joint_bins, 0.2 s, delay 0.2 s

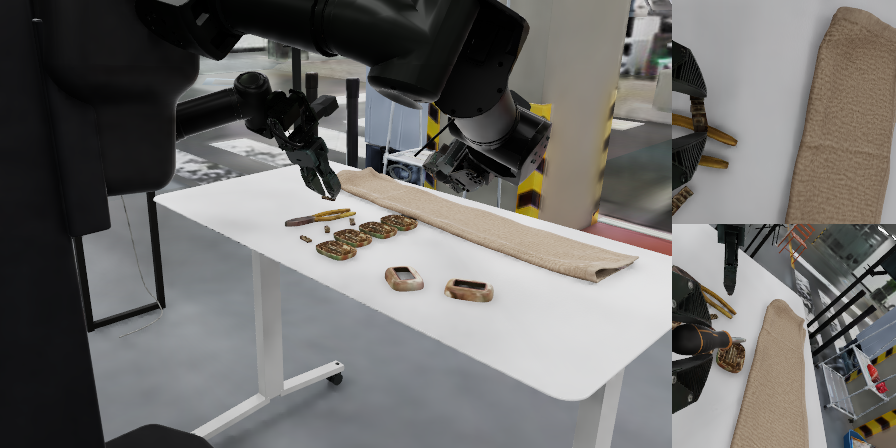R joints 133 -103 -110 -101 -98 15 26, 482 -222 176, 50 77 -40, 50 -63 -59, 26. L joints -27 21 -29 -96 89 53 74, 517 136 47, 50 5 -87, 13 -99 1, 33. Camera -428 -941 500, 63 70 -35, 74 -67 0

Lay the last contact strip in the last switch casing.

128 128 128 128 128 128 128 0 118 119 120 140 122 131 123 58
